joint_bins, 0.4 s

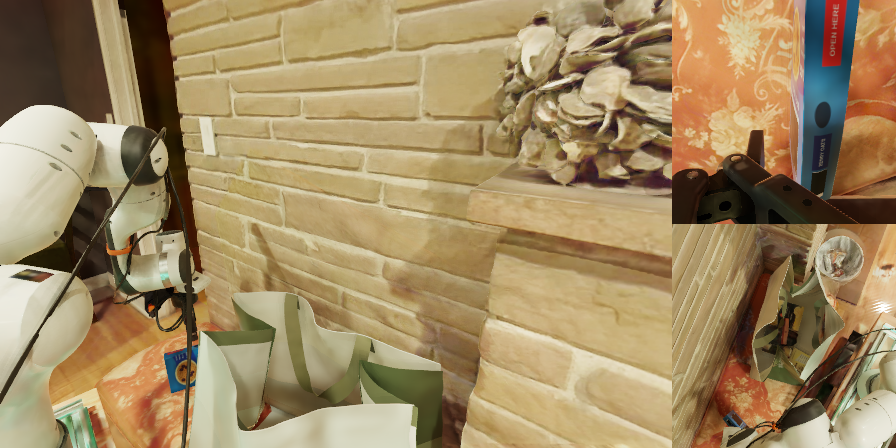R joints 51 52 1 -106 -14 158 80, 367 485 258, 4 -2 -100, 25 97 -1, 85. Camera 90 -470 923, 65 68 -32, 72 -69 0

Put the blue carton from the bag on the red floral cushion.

128 128 128 128 128 128 128 255
